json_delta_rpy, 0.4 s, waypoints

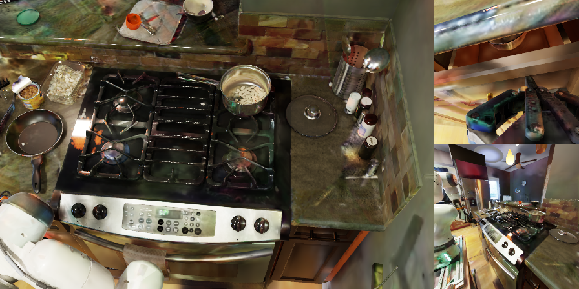R 308 488 116, 79 16 -59, -1 -96 -28, 0. Camera -189 -244 1551, 53 8 -85, 13 -99 -1

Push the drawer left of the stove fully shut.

{"arm": {"position": {"x": 40.3, "y": 14.0, "z": -2.3}, "rotation": {"roll": -2.0, "pitch": -4.9, "yaw": 1.0}}}
